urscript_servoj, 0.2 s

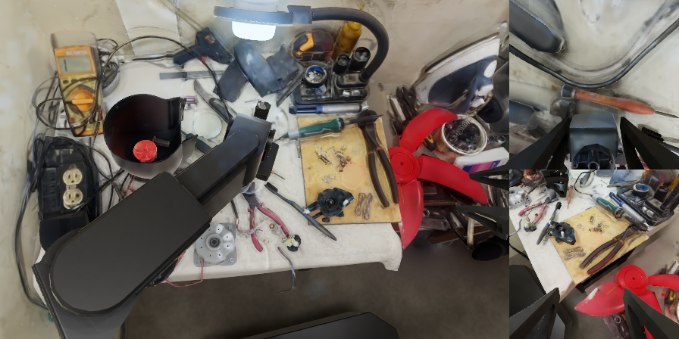R joints -47 80 42 -122 -88 8 48, 489 -260 159, 53 56 -64, 73 -69 0, 65. L joints 95 -18 -113 74 108 23 -66, 660 85 22, 6 -2 -100, -49 -87 -1, 52. Torso joints 200. Base. Camera 396 175 716, 34 -14 -93, -22 -97 7
servoj([-0.8261, 1.3908, 0.7395, -2.1225, -1.5384, 0.1344, 0.8453]) # right
rq_move(90) # right
servoj([1.6528, -0.3134, -1.9640, 1.2892, 1.8851, 0.3972, -1.1572]) # left
rq_move(124) # left
set_torso([0.200])
set_base([0.000, 0.000, 0.0000])

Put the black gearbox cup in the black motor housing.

rq_move(87) # right
servoj([1.6528, -0.3134, -1.9589, 1.2892, 1.8851, 0.3969, -1.1584]) # left
rq_move(188) # left
set_base([0.000, 0.000, 0.0005])
